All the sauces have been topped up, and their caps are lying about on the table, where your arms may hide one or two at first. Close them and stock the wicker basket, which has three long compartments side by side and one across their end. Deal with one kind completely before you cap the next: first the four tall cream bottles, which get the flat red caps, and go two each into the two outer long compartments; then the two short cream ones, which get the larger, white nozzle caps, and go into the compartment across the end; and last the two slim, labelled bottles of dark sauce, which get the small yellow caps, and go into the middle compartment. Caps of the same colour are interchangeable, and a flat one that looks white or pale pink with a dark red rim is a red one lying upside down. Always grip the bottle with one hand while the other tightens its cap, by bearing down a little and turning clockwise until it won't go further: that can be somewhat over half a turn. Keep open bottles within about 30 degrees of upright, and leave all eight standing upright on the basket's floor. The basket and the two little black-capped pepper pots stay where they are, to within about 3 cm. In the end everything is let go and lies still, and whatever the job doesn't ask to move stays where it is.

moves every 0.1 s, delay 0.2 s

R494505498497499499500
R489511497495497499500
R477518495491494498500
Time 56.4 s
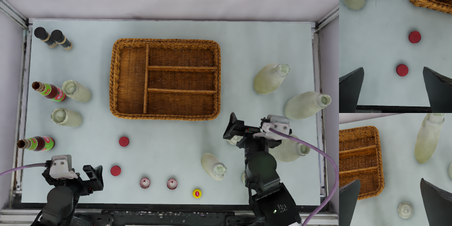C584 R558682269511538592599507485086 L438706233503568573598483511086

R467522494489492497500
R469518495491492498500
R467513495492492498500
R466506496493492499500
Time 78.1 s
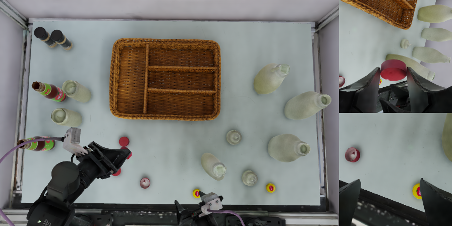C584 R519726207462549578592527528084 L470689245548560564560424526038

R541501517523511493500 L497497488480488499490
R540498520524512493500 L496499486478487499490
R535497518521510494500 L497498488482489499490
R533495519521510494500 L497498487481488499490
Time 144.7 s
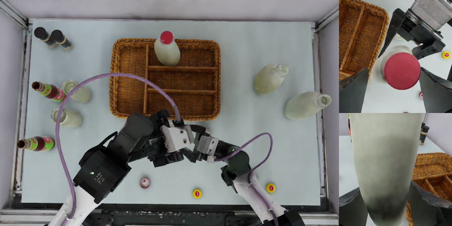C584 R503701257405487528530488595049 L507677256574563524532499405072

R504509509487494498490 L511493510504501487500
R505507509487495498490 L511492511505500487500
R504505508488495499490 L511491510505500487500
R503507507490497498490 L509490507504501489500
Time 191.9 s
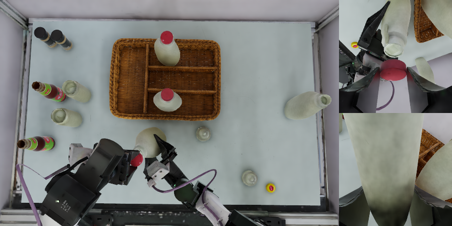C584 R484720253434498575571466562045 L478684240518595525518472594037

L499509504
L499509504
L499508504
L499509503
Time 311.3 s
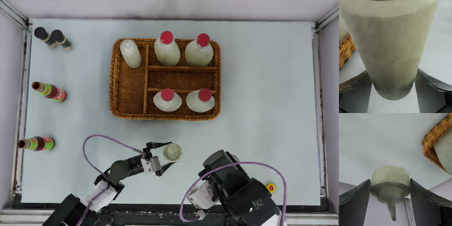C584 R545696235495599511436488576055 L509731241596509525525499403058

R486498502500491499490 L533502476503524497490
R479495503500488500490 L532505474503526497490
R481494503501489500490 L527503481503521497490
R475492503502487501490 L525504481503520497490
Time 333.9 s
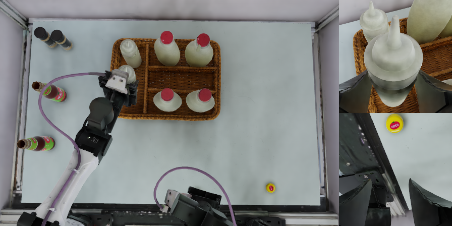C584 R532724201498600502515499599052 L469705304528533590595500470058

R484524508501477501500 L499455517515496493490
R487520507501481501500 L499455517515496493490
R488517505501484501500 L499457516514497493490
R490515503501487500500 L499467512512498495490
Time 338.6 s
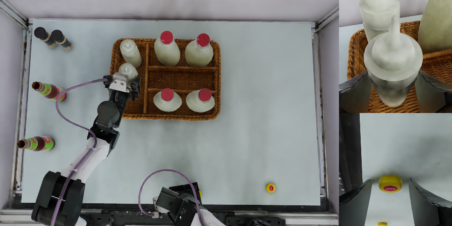C584 R525749203502600500479500598052 L469722312525516595597498475058

L500506499
L500506499
L499506499
L499506499
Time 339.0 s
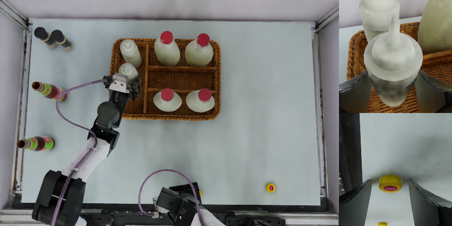C584 R525749203502600500479500598052 L469722312526514596597498474058

L499506499
L499506499
L499506499
L499506499
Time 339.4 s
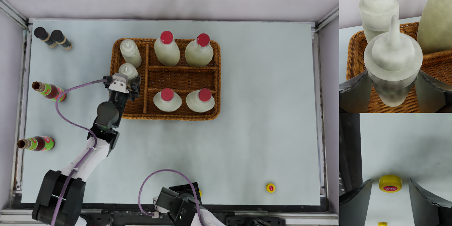C584 R525749203502600500479500598052 L469722312526514595596497474058

R499500500500500500468 L499506499498500501526
R499500500500500500468 L499506499498500501526
R499500500500500500477 L499506499498500501523
R499500501500500500489 L499508499497500501500
R499500501500500500489 L500508498497500501500
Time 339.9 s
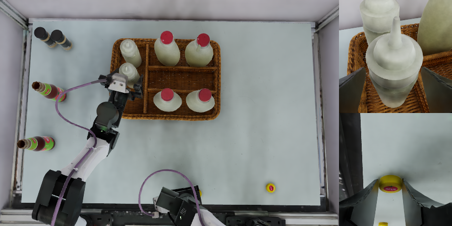C584 R525749203502600500479501598032 L469721312526513596596497474082

R499500501500500500489 L500508498497500501500
L500508498497500501500
R504493500499499498490 L498505491497500501500
R509486498499497496490 L496502485497500501500
R512472502500494496490 L494496472497501501500
R512458507501490497490 L493483464499502501500
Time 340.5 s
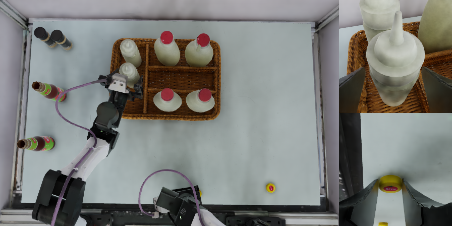C584 R526749203503600499479501598032 L468725311526517595596498474082

R507459510502490499490 L495470470503502500500
R509457514502489500490 L491463476505502500500
R515459516502489499490 L486468480504502501500
R519456519502489499490 L480477477
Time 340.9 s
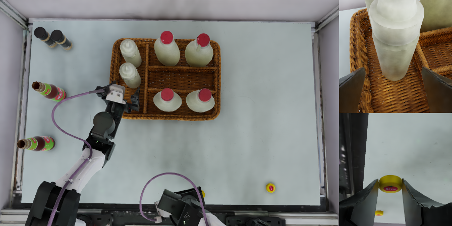C584 R528738205503600501471500596032 L465722300527520594596498473082

R514464515502491500490 L483482483
R514464514502490500490 L480478484501501502500
R516464514502489499490 L476477482
R518459517503489499490 L468476477501500502500
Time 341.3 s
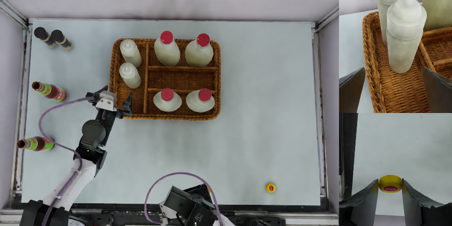C584 R531729209501600504465497593032 L459719296527520594596499473082

R515463516503490500490 L473476480
R516462515503490500490 L475478480502501502500
R518463514503489500490 L475482479501502503500
R519459516504488500490 L468483476500501503500
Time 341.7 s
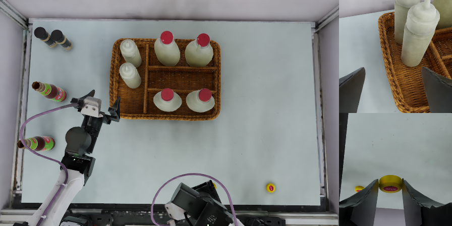C584 R535719214499600507457493590032 L449712291525519595597500475082

R516464513503490501490 L474483480
R516463512504490501490 L476482479
R517463513504490500490 L477485478501502502500
R518459515504490501490 L470486474
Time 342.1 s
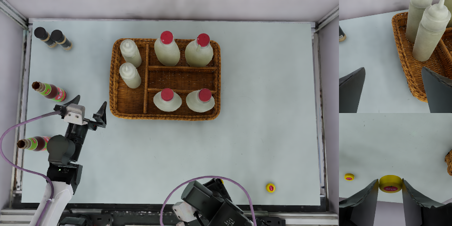C584 R539709218495599511451488586032 L439707286523518596597501477082

R515465513504491501490 L477486479
R514468510504492501490 L479485478501502502500
R513472508504492501490 L479488477501502502500
R514469510504493502490 L473488473501501502500
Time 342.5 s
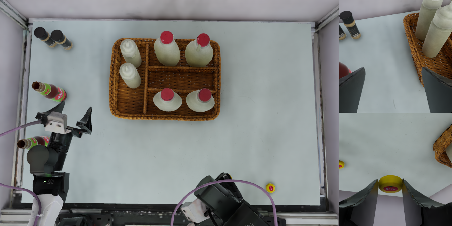C584 R543699223492598516446483582032 L429702280521517596598502479082

R511473509504495502490 L478488478
R509477507503496501490 L480488477501502502500
R506483504502496501490 L481491476501503502500
R506484505502497501490 L474489472501501502500
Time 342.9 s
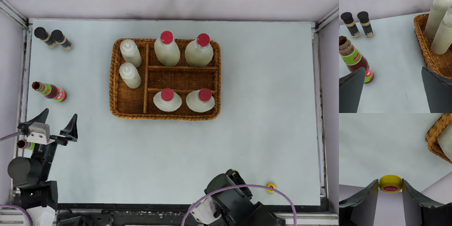C584 R547692226490598519444479580032 L419698274518515597598504481082

R504487504502498501490 L481490476
R502489502 L484492475501502502500
R500492501 L483495474501502502500
R500493501 L475496470501500503500
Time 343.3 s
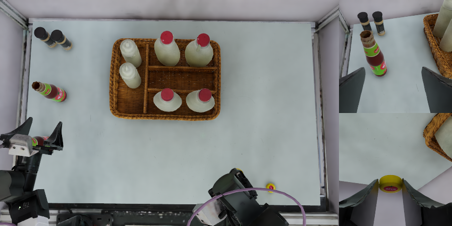C584 R549690227490597520442478579032 L408693266514512598599506485082

R500494501 L481496474
R500494501 L485501474501502502500
R500495501 L485506472500501502500
R500497501 L479509468500499502500
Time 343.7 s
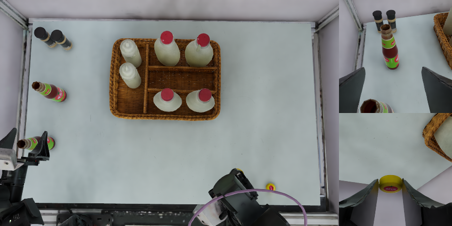C584 R549688227490597521442477578032 L398692258509510599599508490082

L483516467500499503500
L490524469500501503500
L498526476499503503500
R499502500 L502529482500504503500
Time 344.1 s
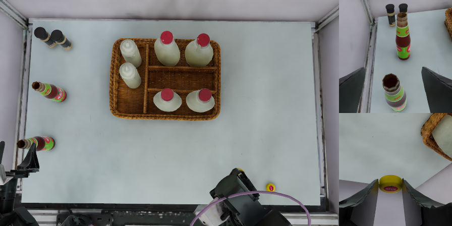C584 R549687227490597522442477578032 L390696249502511599600509497082

L503530487501505505500
L503538488500505505500
L502526492501504505500
L500524496501504505500
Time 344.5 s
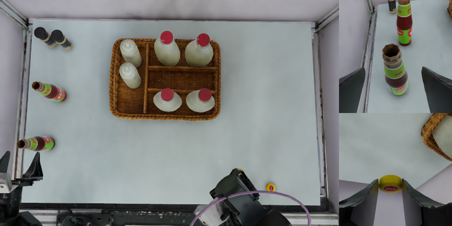C584 R549688227489597521442477578032 L389708243503513599600509496082

L499527498500504504500
L498536497499504502500
L498529498500503503500
L500527499500503502500
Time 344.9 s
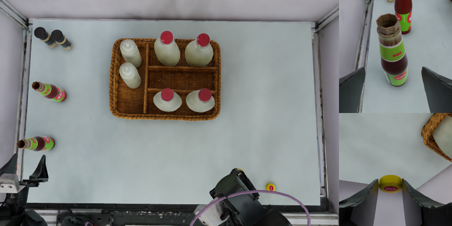C584 R549688227489597521442477578032 L388721241505516599600506494082

L501523500500503502500
L501520500500503502500
L501520500500503501500
L501515500500503501500
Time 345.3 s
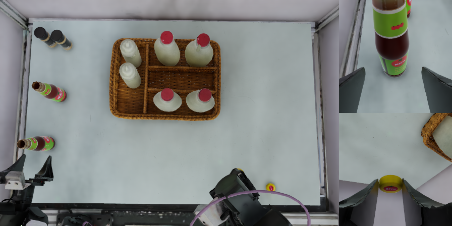C584 R549688227489597521442477578032 L388730240506519598600502494082

L502511500501503501500
L503507500501503501500
L504506500
L505506500501503500500
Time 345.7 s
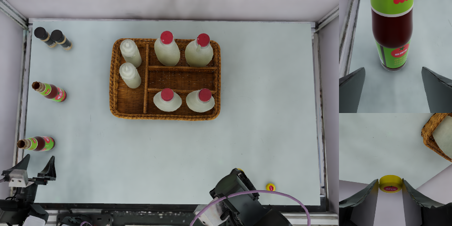C584 R549688227489597521442477578032 L388736240507521597600500493082

L505506500501502500500
L505506500500502499500
L505505499
L504502500
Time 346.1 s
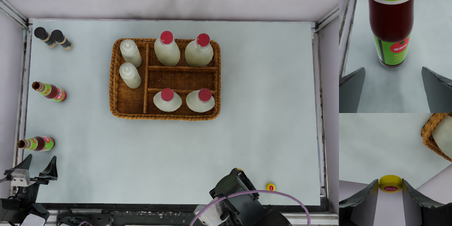C584 R549688227489597521442477578032 L389739240507522597600498493082

L504501500
L504499500
L504499500
L504499500
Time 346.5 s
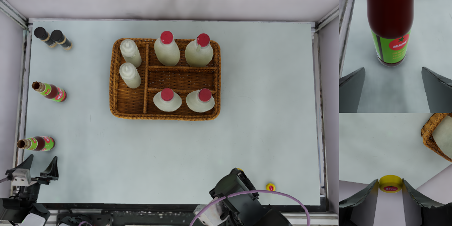C584 R549688227489597521442477578032 L389739240508522597600498493082

L504499500
L504499500
L503499500
L502498501
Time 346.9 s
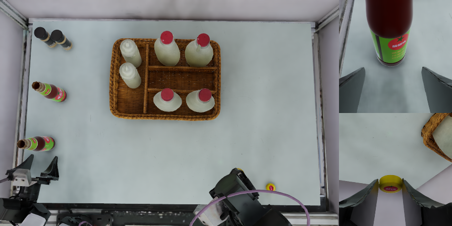C584 R549688227489597521442477578032 L389740240508522597600498492082

hold
hold
hold
L497492508503500501500
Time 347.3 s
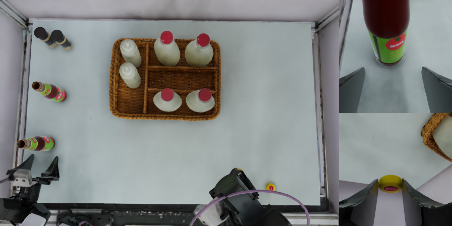C584 R549688227489597521442477578032 L390739240509522597600498491082

L494485515507500502500
L494487522508501501500
L496493524507502499500
L495494524506502499500
L491492522506500501500
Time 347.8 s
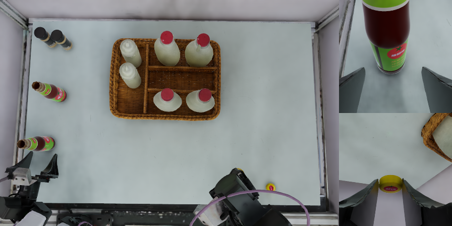C584 R549688227489597521442477578032 L390739243512517598599498488082

L488489521506499502500
L487490516504498502500
L488493514503497501500
L488496513502497500500
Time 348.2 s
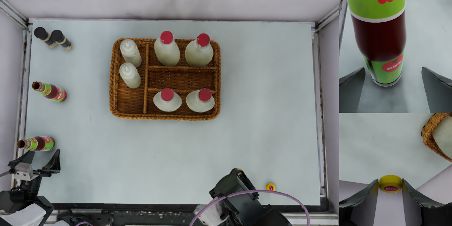C584 R549688227489597521442477578032 L391738248516513598599498484082

L490500514
L491501515500498498500
L490500514
L489498511500497499500
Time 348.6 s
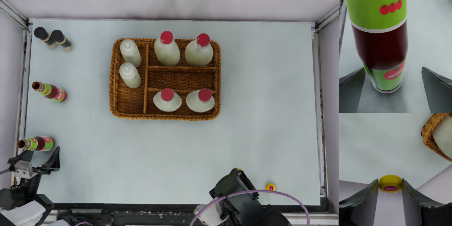C584 R549688227489597521442477578032 L392738250518511598598498482082

L489499508500496499500
L489499507500496499500
L490500506500496499500
L490500506500496499500
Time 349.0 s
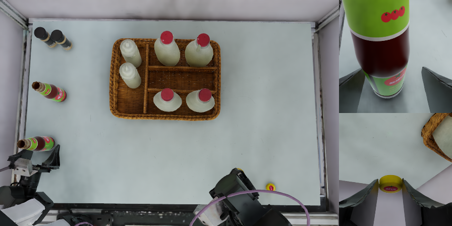C584 R549688227489597521442477578032 L391738251519511598598498481082

L491499505500496500500
L494499504
L496499502
hold
